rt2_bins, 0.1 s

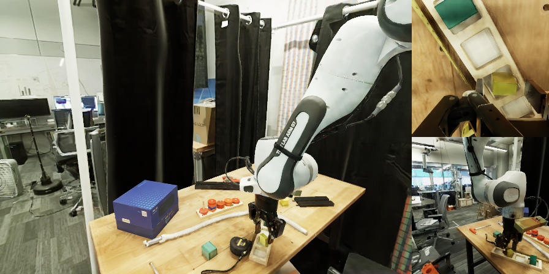R 424 -66 35, -1 1 -100, -98 21 1, 48. Camera 136 473 532, 70 -67 -24, -69 -72 -2

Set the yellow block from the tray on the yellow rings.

0 128 128 128 128 128 128 215
